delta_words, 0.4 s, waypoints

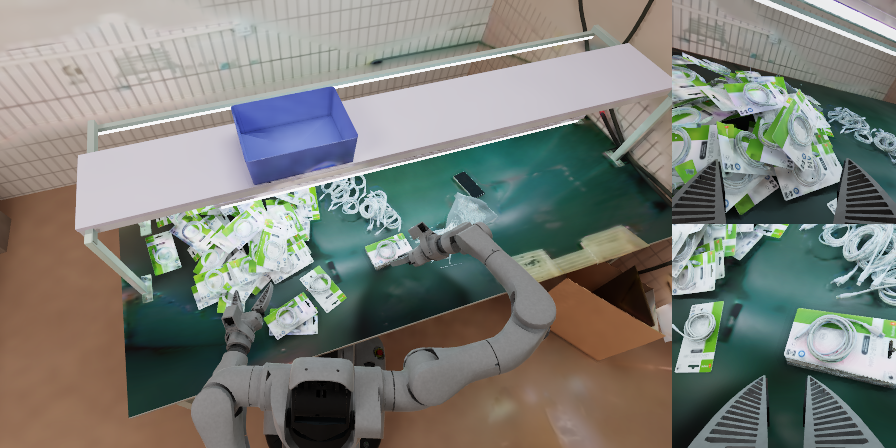R 262 1259 635, -46 87 20, 74 25 63, 39. L -254 1223 497, 3 36 93, 95 -31 9, 119. Camera 1396, 2 85 53, 100 -2 0

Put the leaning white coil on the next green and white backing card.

done
